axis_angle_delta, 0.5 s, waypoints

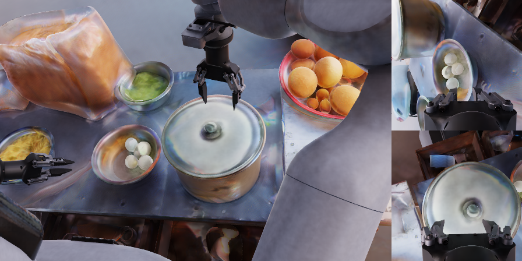R 510 -115 287, -13 4 -99, 32 95 0, 75. L 411 326 138, 49 -58 -65, -41 50 -76, 29. Camera 1 -205 856, 59 19 -78, 12 -98 -15

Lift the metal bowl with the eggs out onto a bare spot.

done
